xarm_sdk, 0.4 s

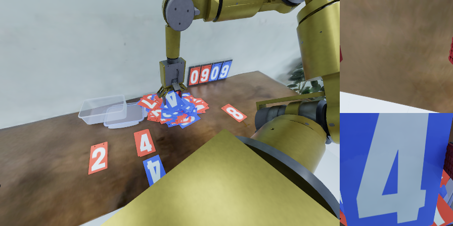R 391 -291 164, 0 0 -100, 20 98 0, 75. L 439 437 105, 0 0 -100, 0 -100 0, 83. Base. Head -35 48. Camera 51 -34 557, 54 -38 -75, -59 -81 0
right.set_servo_cartesian([390.8, -291.5, 163.8, -179.8, 0.2, 168.6])
right.set_gripper_position(772)
left.set_servo_cartesian([438.7, 437.4, 105.0, -179.9, 0.0, -0.3])
left.set_gripper_position(850)
base.move(0.0, 0.0, 0.0)
head.move(-35.0, 47.8)

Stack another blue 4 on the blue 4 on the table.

right.set_servo_cartesian([375.5, -249.7, 120.6, -176.2, 1.7, 166.8])
right.set_gripper_position(725)
base.move(0.0, 0.0, -0.1)
